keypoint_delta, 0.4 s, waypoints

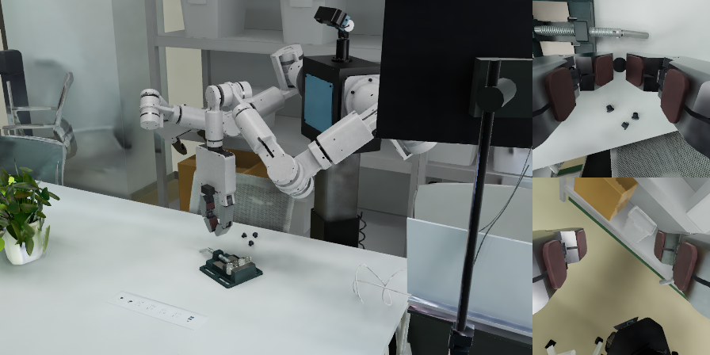R -296 704 2335, 26 62 74, 91 -41 3, 101. L -158 807 1693, 0 100 0, -64 0 77, 19. Camera 885, 0 34 94, 100 0 0

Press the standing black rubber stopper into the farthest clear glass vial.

R500500500 L555494377502499494496499501
